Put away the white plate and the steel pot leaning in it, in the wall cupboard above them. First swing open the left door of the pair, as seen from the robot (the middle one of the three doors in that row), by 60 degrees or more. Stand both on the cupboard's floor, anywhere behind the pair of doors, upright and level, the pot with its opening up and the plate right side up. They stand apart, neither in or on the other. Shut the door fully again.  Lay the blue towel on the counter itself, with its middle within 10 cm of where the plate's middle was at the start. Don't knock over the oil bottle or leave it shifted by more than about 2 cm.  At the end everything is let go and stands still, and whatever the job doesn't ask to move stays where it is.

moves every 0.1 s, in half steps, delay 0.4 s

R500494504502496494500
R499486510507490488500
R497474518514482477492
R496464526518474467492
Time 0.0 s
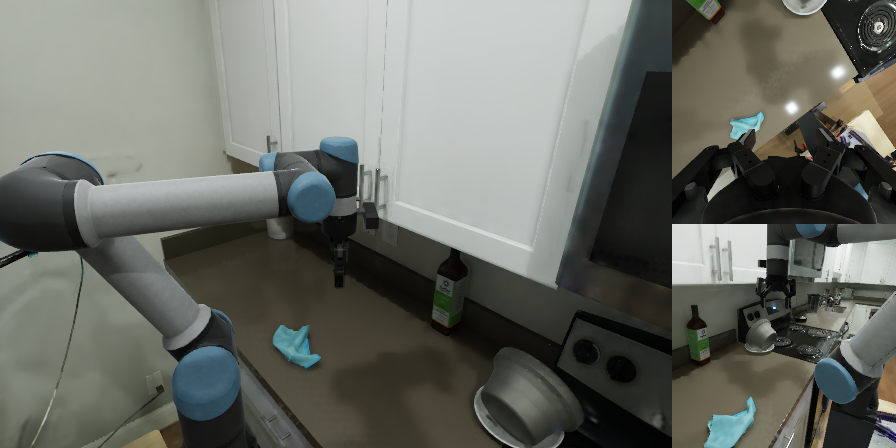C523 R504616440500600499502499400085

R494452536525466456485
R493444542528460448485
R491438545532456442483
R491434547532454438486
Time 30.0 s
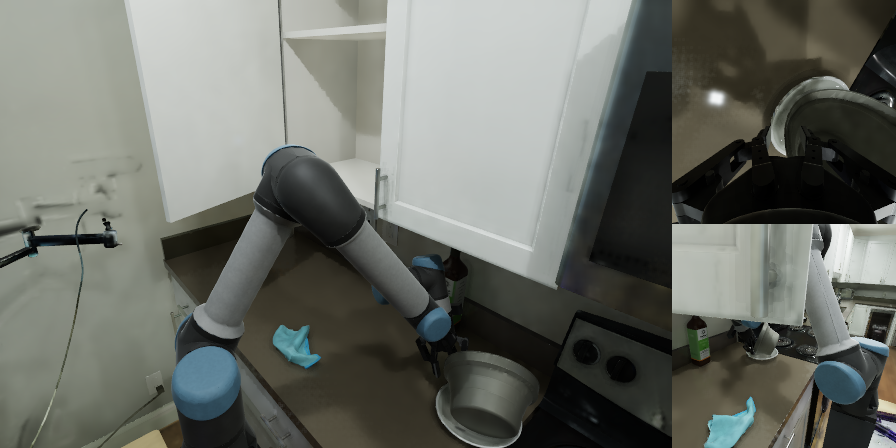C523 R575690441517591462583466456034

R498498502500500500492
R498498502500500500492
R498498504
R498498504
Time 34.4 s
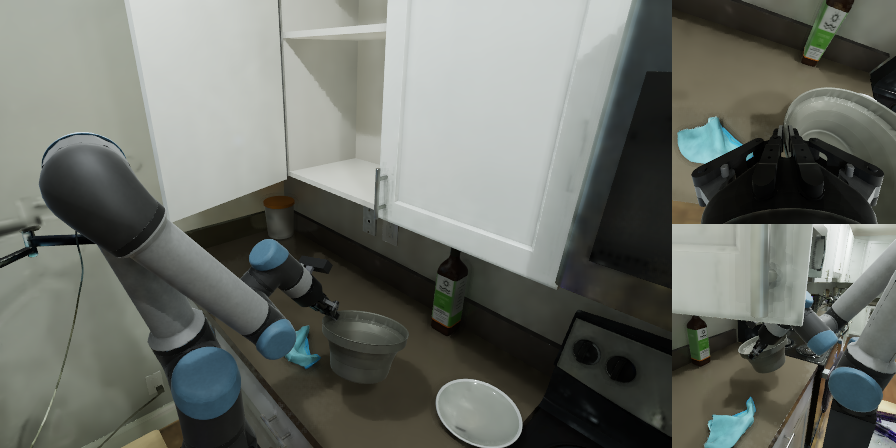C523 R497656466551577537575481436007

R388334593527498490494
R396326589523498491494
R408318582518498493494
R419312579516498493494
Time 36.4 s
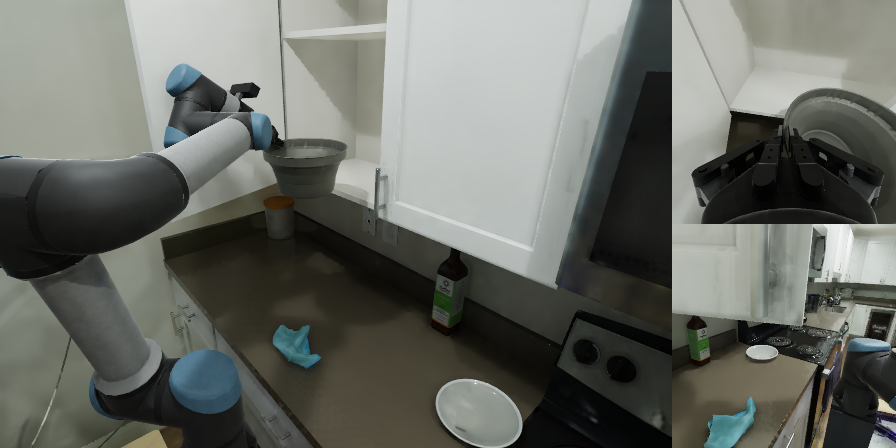C523 R468553517562558553569490429007

R669518606498526502494
R676518596500526500494
R683520578500526500494
R688522567500526500494
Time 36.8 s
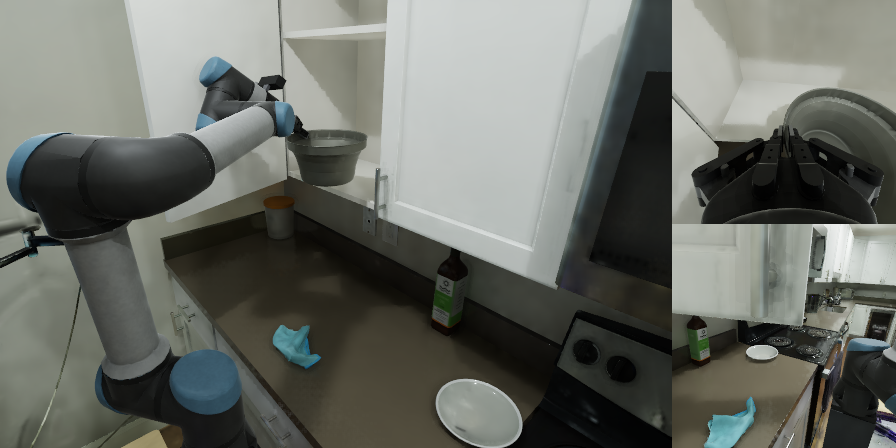C523 R485552533568558545561490422007

R691522551500524500494
R692524541500524500494
R680522532500522500494
R669522527498520500494
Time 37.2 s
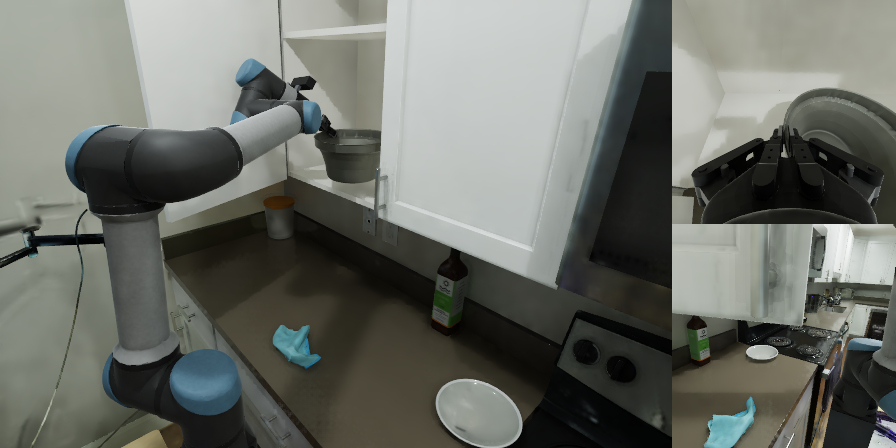C523 R506554544572558538552490415007

R639530521498516500494
R613538516498512500494
R578546509498508502494
R548550505
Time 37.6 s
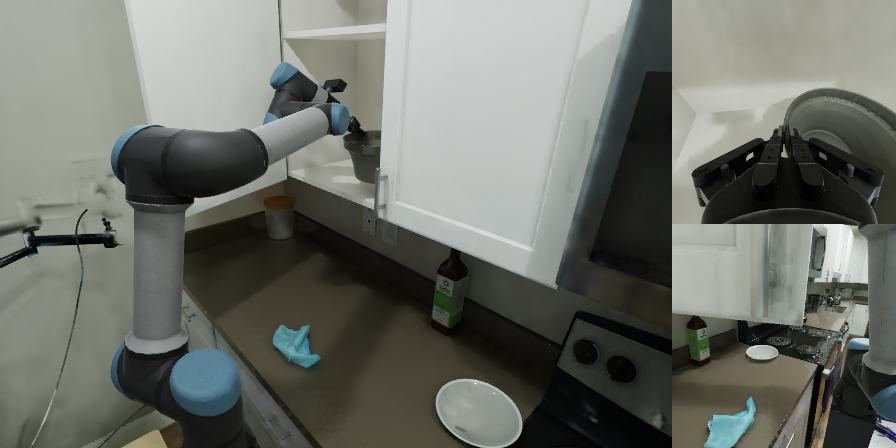C523 R528556549576558531544491411007

R528540504
R514530503
R508522503
R506516502
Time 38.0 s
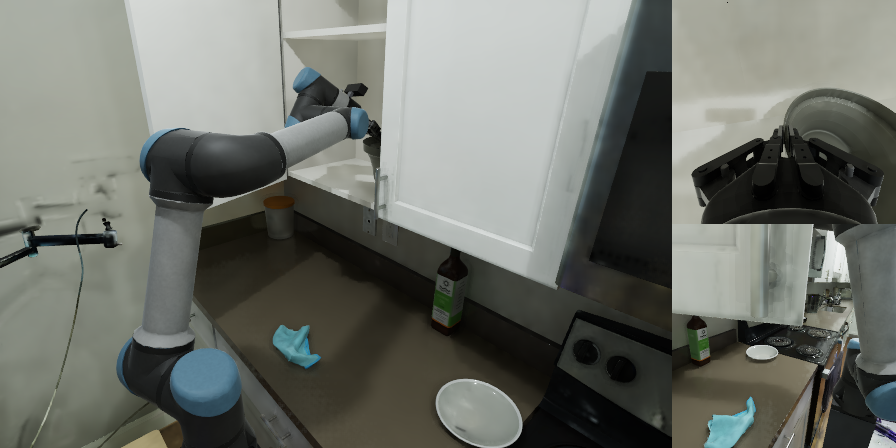C523 R541559550577558527539490409007

R504514502
R504510502
R502508502
R502504500
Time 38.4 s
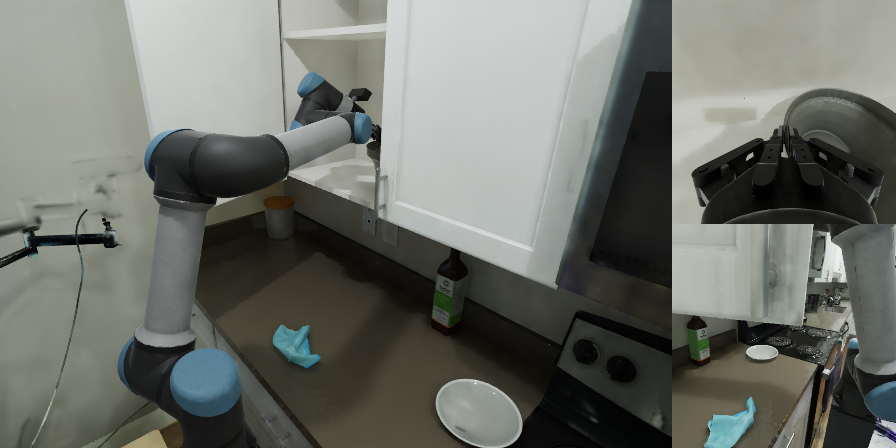C523 R542562551577558526539490408007

hold
hold
hold
R498500500
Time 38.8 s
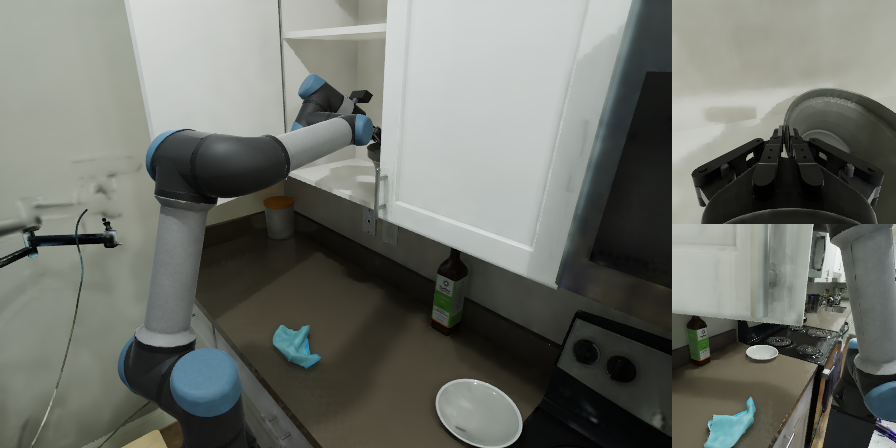C523 R542563551577559526539490408007

R500502500
hold
R500504500
R500506500
R500506500
R500506500
R500506500
R500508500
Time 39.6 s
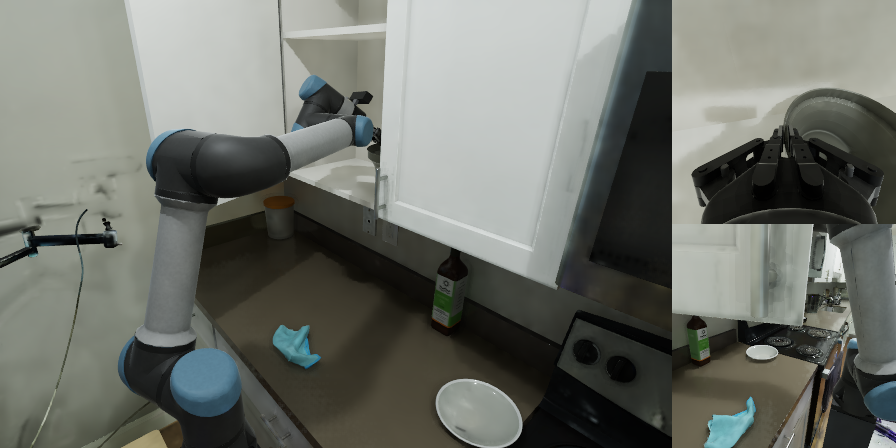C523 R543564551577559526539490408007

R500508500
R500500500
R500500500
R500498500
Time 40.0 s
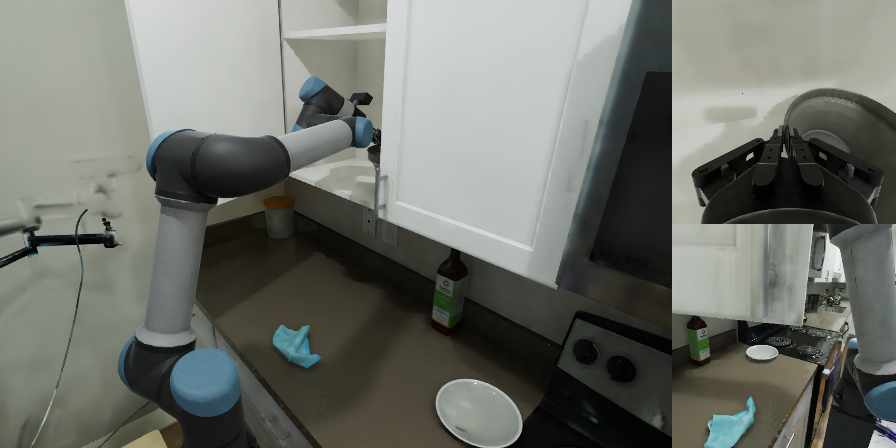C523 R543565551577559526539490408007

R500496500
hold
R500496500500500500520
R500496500500500500520
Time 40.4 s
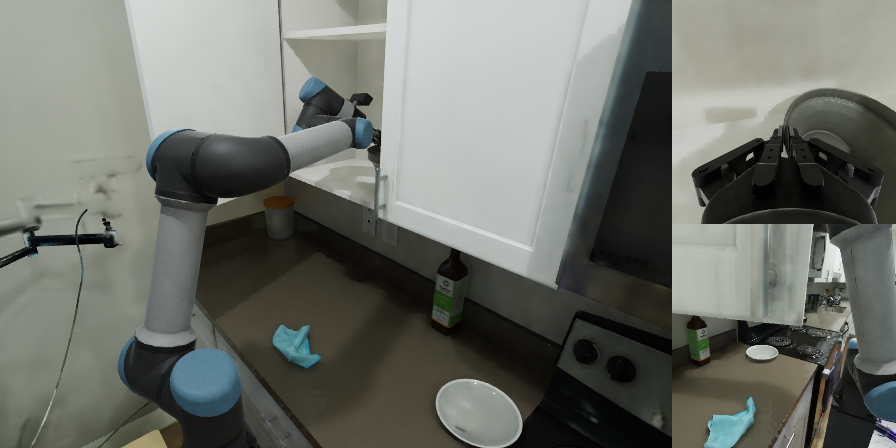C523 R543565551577559526539490408007

R500496500500500500520
R500498500500500500520
R500498500500500500515
hold
hold
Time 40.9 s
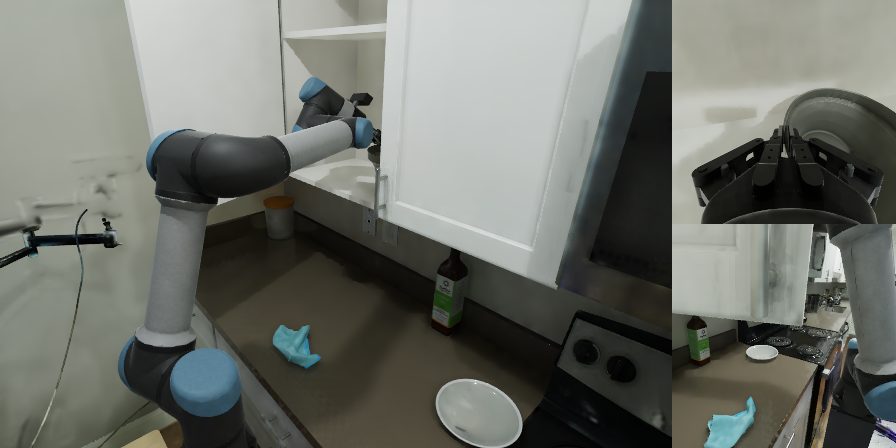C523 R543565551577559526539490408011

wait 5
R490478497
R482456495
R454438471504504500500
R425426447508506501500
R390442410516512503500
R362464380520516503500
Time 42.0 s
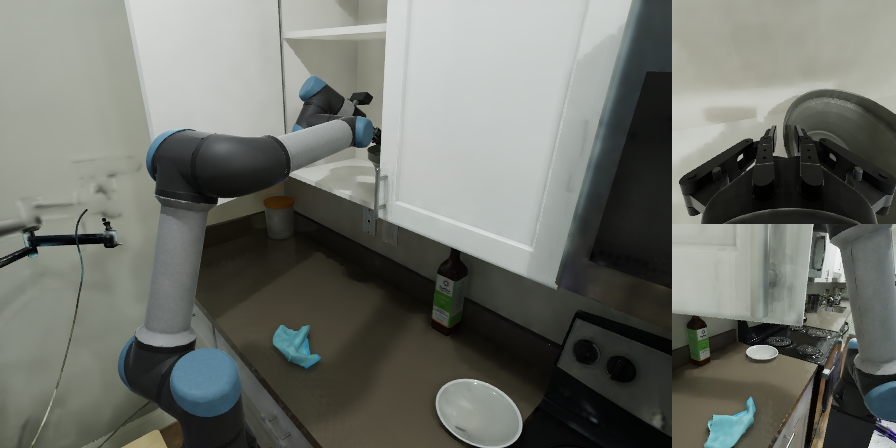C523 R542564551577559526539490408026

R343486359524520504500
R334500347526522504500
R330510338528524504500
R329516334530524506500
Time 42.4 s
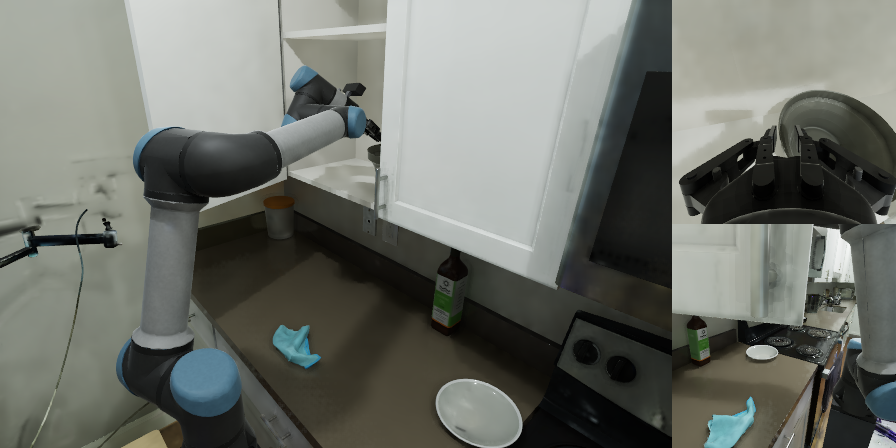C523 R533557544577558526536493407026

R339538331534528506500
R349558328538530507500
R377594329542534507500
R401622335546536507500
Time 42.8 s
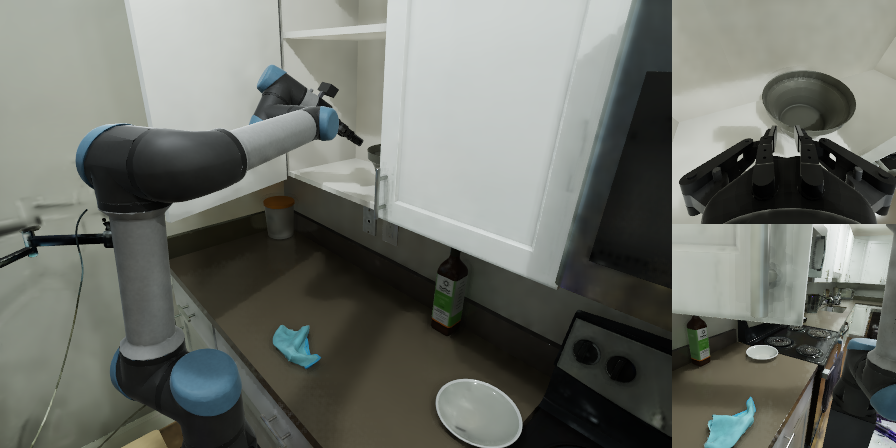C523 R514557526578557524527504404026

R434654347547540509500
R461674359549540509500
R485690369549542509500
R498698374549542509500
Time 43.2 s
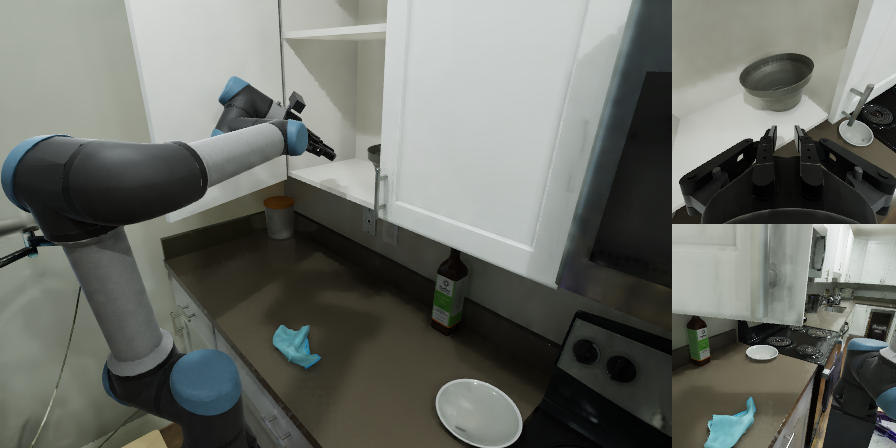C523 R497565505580556523514520403026

R516700377549542509500
R528700378549542509500
R544696377549542509500
R558692376549542509500
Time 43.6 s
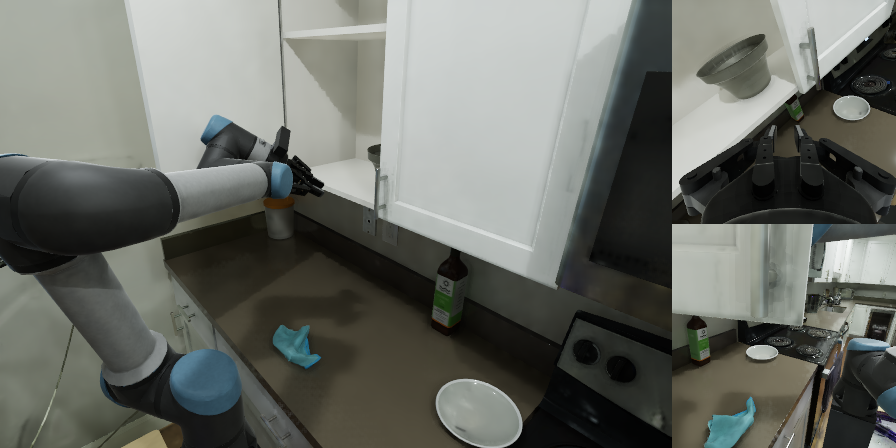C523 R493586489581555520496539408026

R577684375550542507500
R591678376548540507500
R606668377548540507500
R616658380546538507500
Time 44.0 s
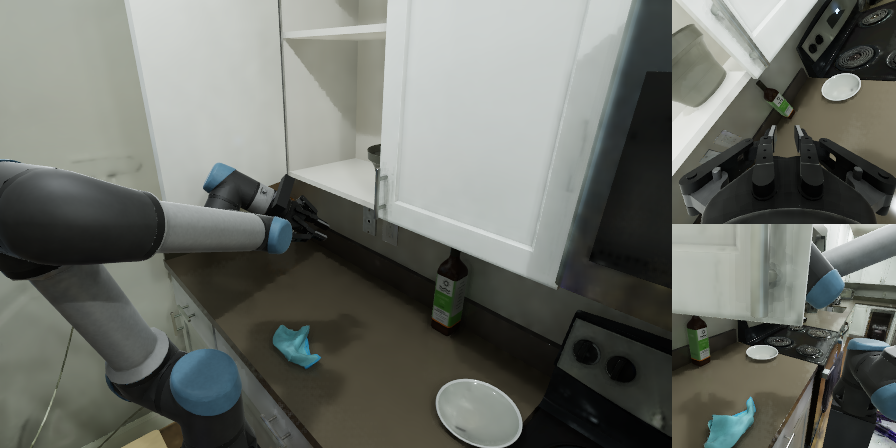C523 R497611475582555517479556420026

R624650382544538507500
R628644384544536507500
R630640384544536507500
R632640385544536507500
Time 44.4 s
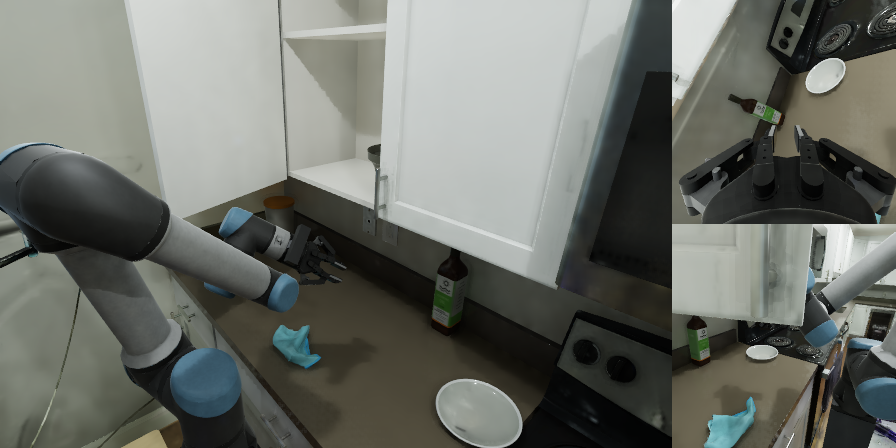C523 R509632461583554513465569437026

R634640383544538509500
R636642383544538509500
R632644385542536509500
R630646388540534507500
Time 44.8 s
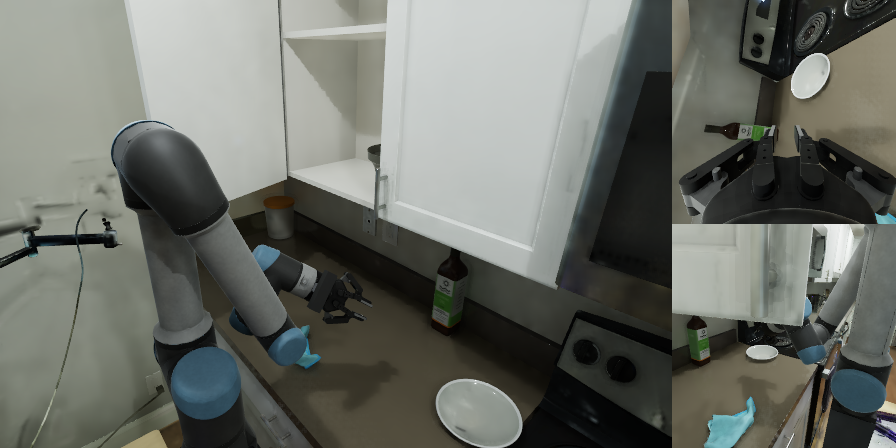C523 R526650447583555511454578457026

R615646403534530506500
R602644415530526504500
R578636437522518503500
R557628456514512501500
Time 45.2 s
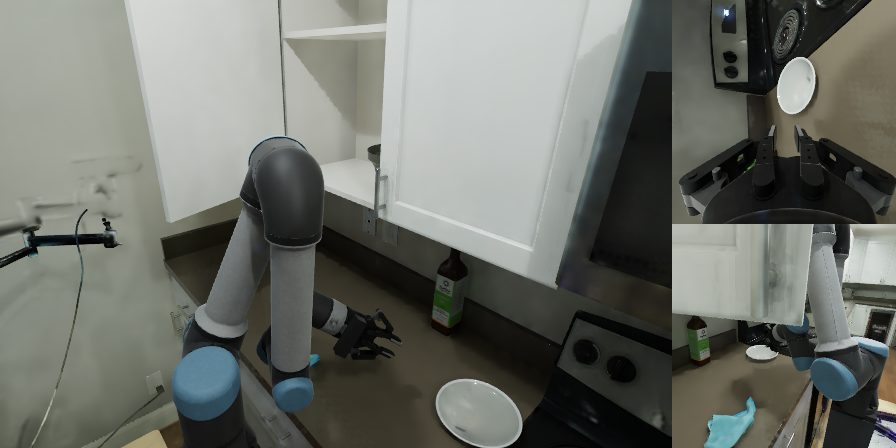C523 R542668434582557508446581479026

R538608472508506501500
R525590484
R515560491
R508538495
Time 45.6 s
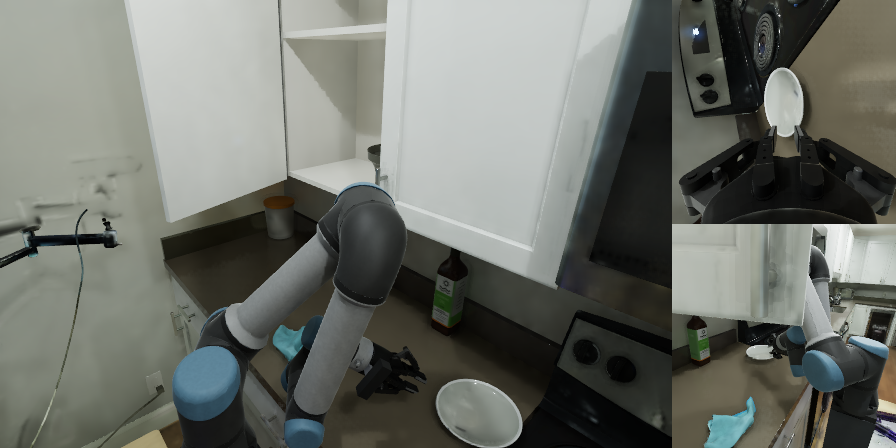C523 R554685424582558506443582493026

R504520498
R502508498
R502504500
hold
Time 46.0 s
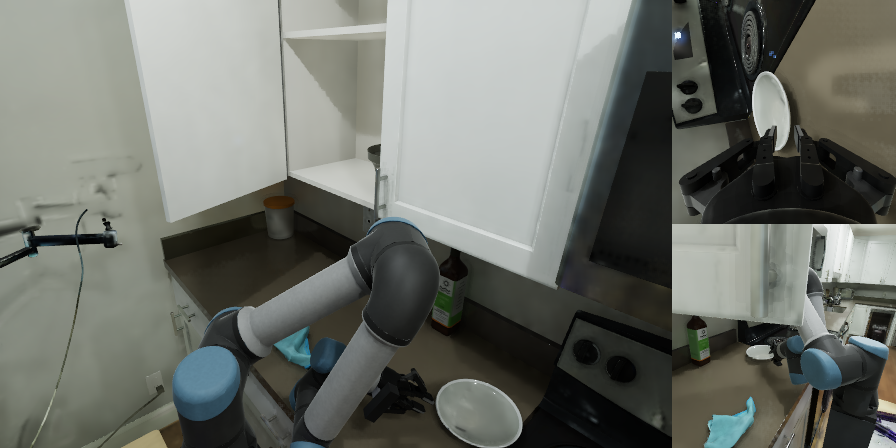C523 R557695422581558506443582495026

hold
hold
hold
hold
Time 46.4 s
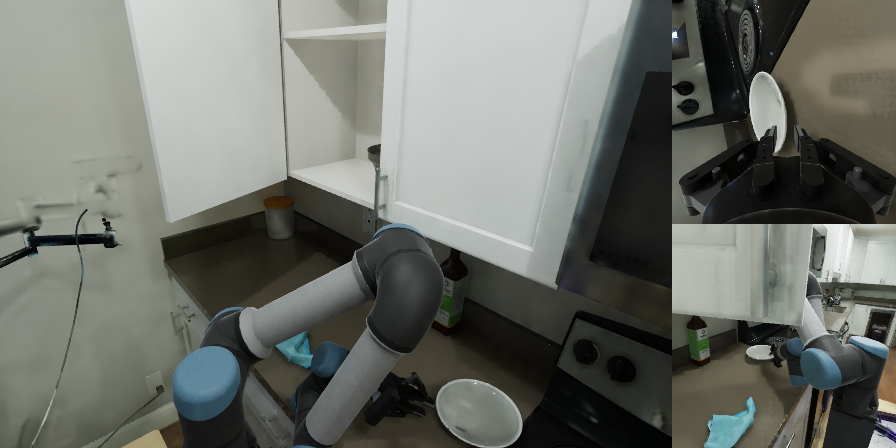C523 R557696422582558506443582496026

R514510503
R528520506
R544528507
R551534509
R554528508
R554522508
R550514507
R546508505
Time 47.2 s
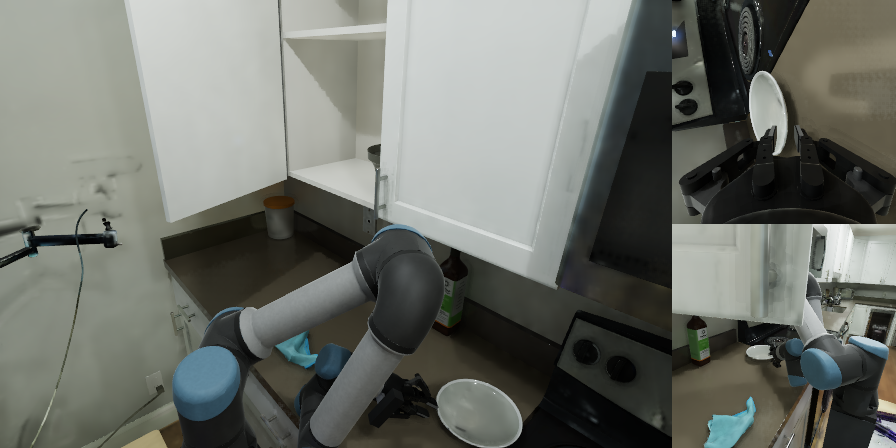C523 R561698422582557506443582495026

R534502504
R522500503
R514498503500500500474
R506498502500500500474
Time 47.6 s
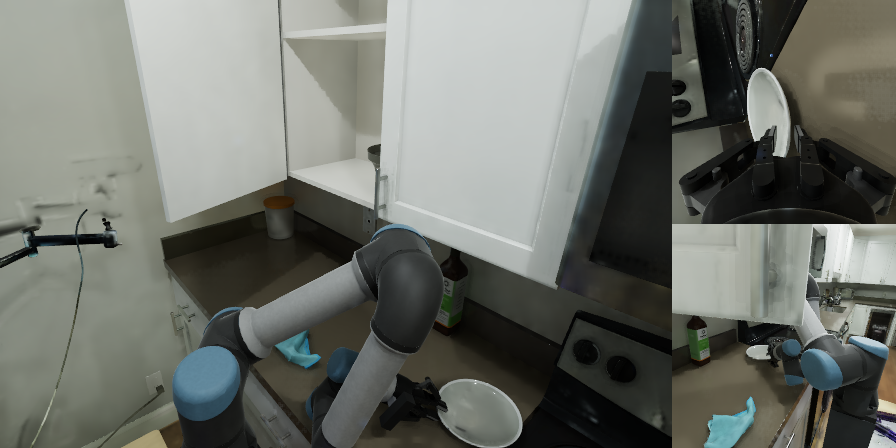C523 R567701423582557506443582495026

R504496502500500500474
R502496502
R502496502500500500482
R502496500500500498492
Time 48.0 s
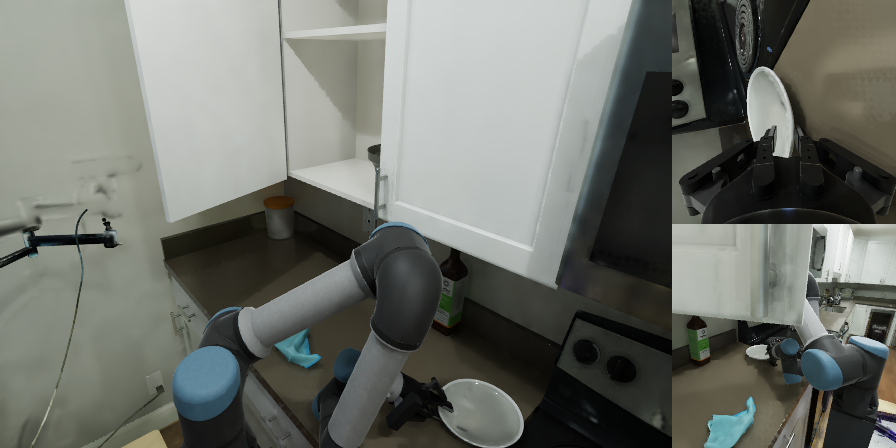C523 R570701423582558506443582495026

R502498500500500498492
R500498500500500498492
hold
hold
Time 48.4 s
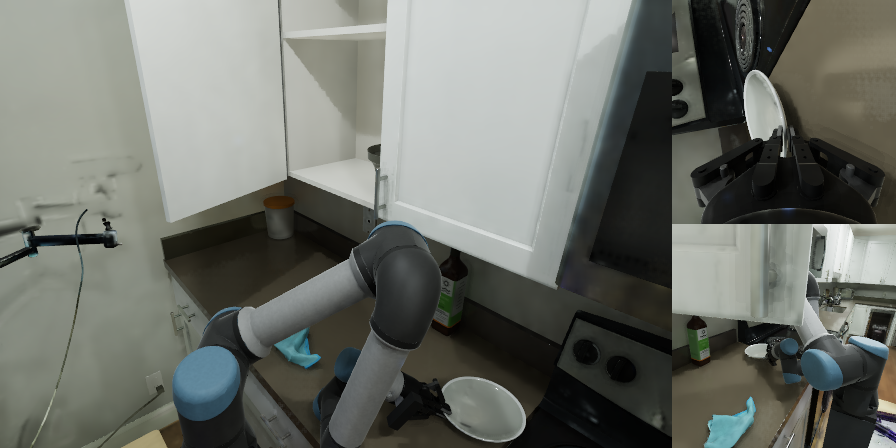C523 R570701423581558506442582495008

hold
hold
R496486500
R492468499
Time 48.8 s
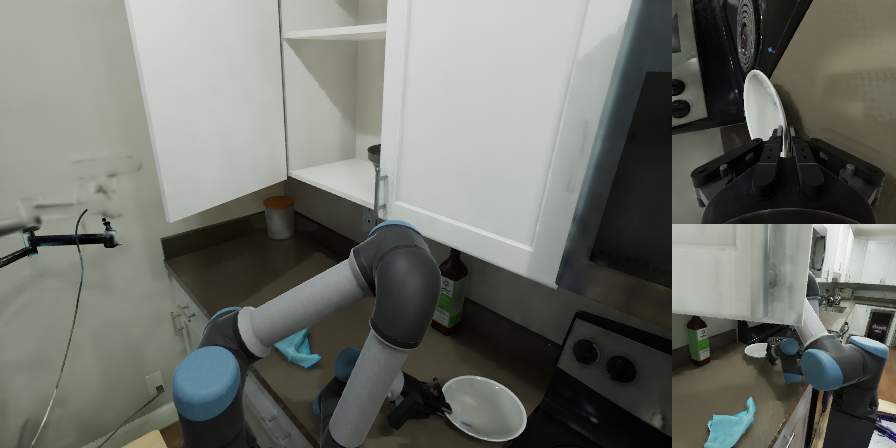C523 R571700424582557506443582495008

R480448499
R466432498
R456432497
R448436495
